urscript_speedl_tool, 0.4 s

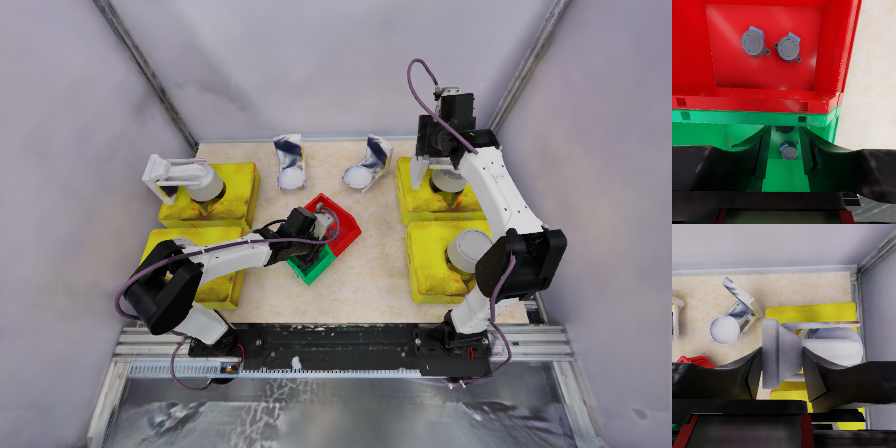R 241 602 581, 2 62 79, 100 1 -3, 55. L -102 827 370, 36 83 43, 76 1 -65, 40. Camera 857, -3 87 49, 100 3 0

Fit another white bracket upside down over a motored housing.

speedl(in_tool([-0.014, 0.004, 0.008, -0.01, 0.01, 0.00]), a=5) # right
rq_move(211) # right
speedl(in_tool([0.000, 0.000, 0.000, 0.00, 0.00, 0.00]), a=5) # left
rq_move(134) # left
